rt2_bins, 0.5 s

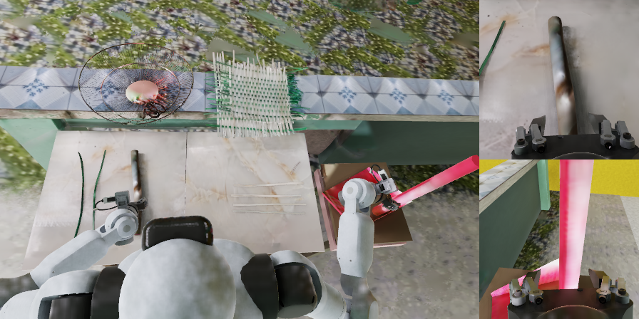R 281 -769 234, 11 -83 -54, -99 -12 -1, 71. L 395 230 53, 57 4 -82, 7 -100 -1, 63. Camera -27 -30 1217, 44 -14 -89, -10 -99 10

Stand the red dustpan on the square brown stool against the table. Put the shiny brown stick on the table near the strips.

0 129 108 117 128 128 128 56 137 129 115 128 128 128 80
